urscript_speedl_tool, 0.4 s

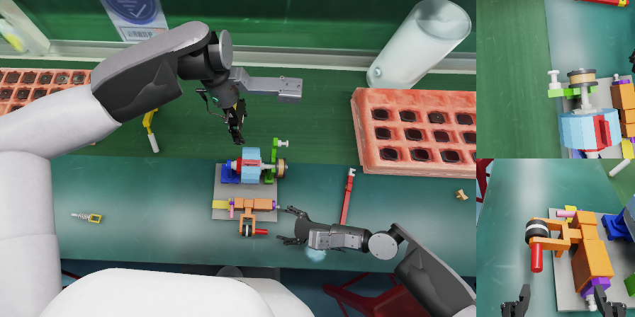R 131 757 60, -83 51 22, 14 -19 97, 69. L 11 583 291, 24 97 -1, -13 2 -99, 69. Camera 841, 0 94 33, 100 0 0

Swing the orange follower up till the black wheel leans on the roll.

speedl(in_tool([0.021, -0.055, 0.019, 0.04, 0.08, -0.23]), a=5) # right
rq_move(0) # right
speedl(in_tool([0.000, 0.000, 0.000, 0.00, 0.00, 0.00]), a=5) # left
rq_move(0) # left
